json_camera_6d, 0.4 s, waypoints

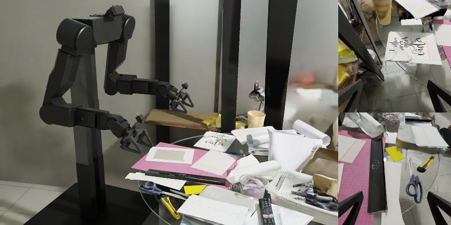R -101 149 1578, 75 62 -22, -40 16 -90, 99. L 104 -23 2042, 76 64 -10, -39 32 -86, 99. Base. Camera 813, 0 -94 -34
{"right": {"position": [-0.101, 0.149, 1.578], "rotation": [0.529, -0.766, -0.365, -0.395, 0.158, -0.905], "gripper": 0.099}, "left": {"position": [0.104, -0.023, 2.042], "rotation": [0.521, -0.696, -0.493, -0.387, 0.322, -0.864], "gripper": 0.099}, "base": [0.000, 0.000, 0.000]}

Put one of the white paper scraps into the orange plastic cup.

{"right": {"position": [-0.101, 0.149, 1.578], "rotation": [0.529, -0.766, -0.365, -0.395, 0.158, -0.905], "gripper": 0.099}, "left": {"position": [0.104, -0.023, 2.042], "rotation": [0.521, -0.697, -0.493, -0.387, 0.322, -0.864], "gripper": 0.099}, "base": [0.020, -0.001, 0.000]}
